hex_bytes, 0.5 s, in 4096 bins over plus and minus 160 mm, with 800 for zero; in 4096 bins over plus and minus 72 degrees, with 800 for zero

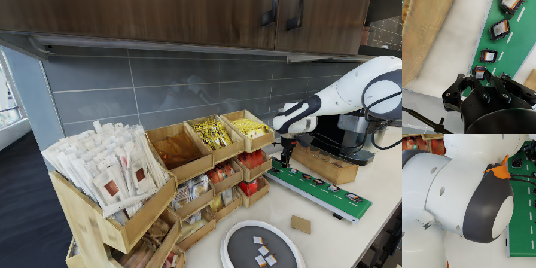R 455 467 801, 2 100 0, -68 1 -73, 36. Camera 528, -1 32 95, 100 4 0

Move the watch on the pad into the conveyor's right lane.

8058018527FE7FA801FFC
